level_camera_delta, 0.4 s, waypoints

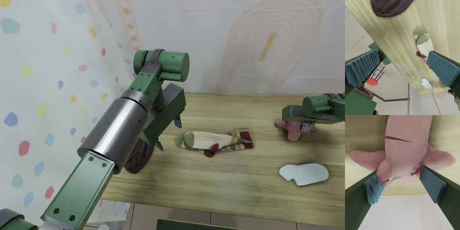R 393 782 334, 4 96 26, -99 0 15, 54. L -80 586 220, 5 99 -16, 61 10 79, 86. Camera 817, -10 89 44, 99 12 0

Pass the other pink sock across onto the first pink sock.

R500503502500500500495 L500500500501500500499
